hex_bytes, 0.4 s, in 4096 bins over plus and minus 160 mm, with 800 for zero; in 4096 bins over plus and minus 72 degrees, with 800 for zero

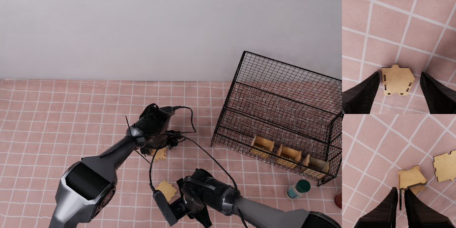R 63 890 168, 1 100 -2, -53 2 85, 12. L -35 926 367, 1 100 1, 97 -1 25, 64. Camera 939, 0 88 47, 100 -1 0

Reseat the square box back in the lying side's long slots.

7508205557AD81C84CE327E17FF7617FD8007F3583
